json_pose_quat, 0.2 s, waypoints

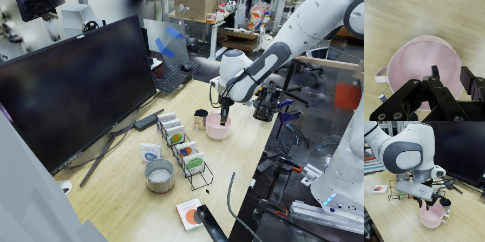R 488 -82 116, 2 -7 -100, -36 93 -7, 32. Camera 189 731 798, 42 -65 -63, -84 -55 0
{"arm": {"position": [0.488, -0.082, 0.116], "rotation": [0.004, -0.185, 0.982, -0.034], "gripper": 0.032}}

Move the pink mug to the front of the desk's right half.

{"arm": {"position": [0.496, -0.057, 0.131], "rotation": [0.002, -0.178, 0.983, -0.034], "gripper": 0.040}}
